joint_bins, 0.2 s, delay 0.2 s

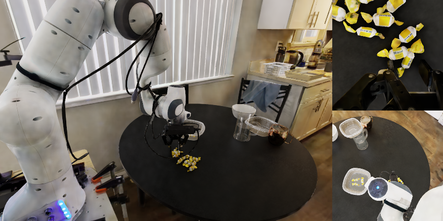R joints -3 37 11 -125 -21 161 -31, 529 98 16, 0 -2 -100, -85 52 -1, 42. Camera 51 -508 583, 52 75 -41, 82 -57 1

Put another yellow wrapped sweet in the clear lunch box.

127 128 129 128 128 128 128 1
